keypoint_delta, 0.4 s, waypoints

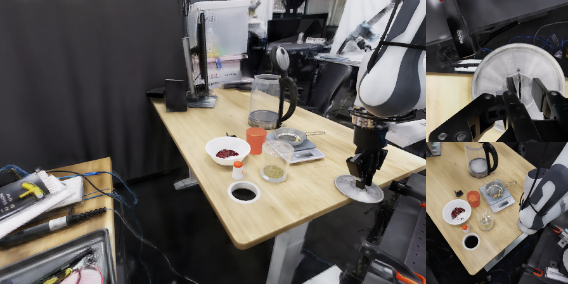R 411 385 449, 9 98 -18, -90 0 -43, 26. Camera 418, -1 49 87, 100 2 0

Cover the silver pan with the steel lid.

R500504506473502493519502516
